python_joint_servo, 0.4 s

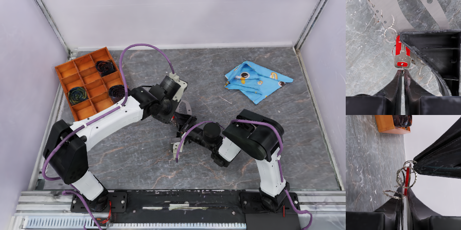R joints 46 117 29 85 -12 -75, 309 29 95, 51 86 -4, 26 -11 96, 7. L joints -44 93 75 -42 -7 -10, 283 56 132, 43 -25 -87, -52 -85 -1, 2. Camera -164 2 955, 49 4 -87, 1 -100 -4
right.servo_j([0.809, 2.044, 0.508, 1.486, -0.214, -1.302])
right.gripper.move(0.007)
left.servo_j([-0.763, 1.631, 1.302, -0.727, -0.123, -0.178])
left.gripper.move(0.002)

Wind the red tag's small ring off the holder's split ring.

right.servo_j([0.813, 2.038, 0.507, 1.487, -0.199, -1.348])
right.gripper.move(0.000)
left.servo_j([-0.760, 1.666, 1.326, -0.751, -0.113, -0.182])
left.gripper.move(0.000)
